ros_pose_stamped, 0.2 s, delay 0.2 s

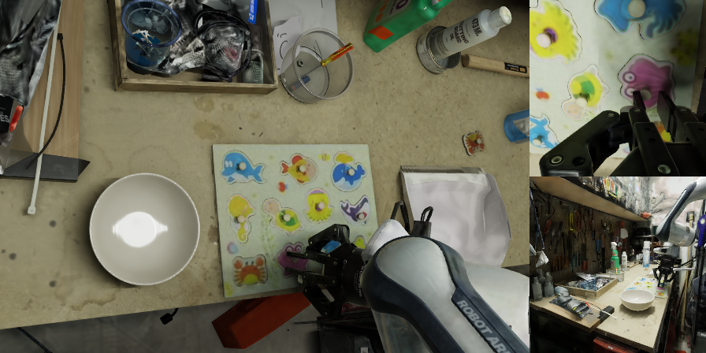R 417 -225 26, 18 25 -95, -98 12 -15, 20. Camera 444 203 715, 13 -48 -87, -6 -88 48
pose: {position: {x: 0.4165, y: -0.2245, z: 0.0261}, orientation: {x: -0.661, y: 0.734, z: 0.033, w: 0.153}}
gripper: {position: 0.0203}

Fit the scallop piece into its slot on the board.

pose: {position: {x: 0.4068, y: -0.2209, z: 0.0439}, orientation: {x: -0.664, y: 0.731, z: 0.036, w: 0.149}}
gripper: {position: 0.0319}
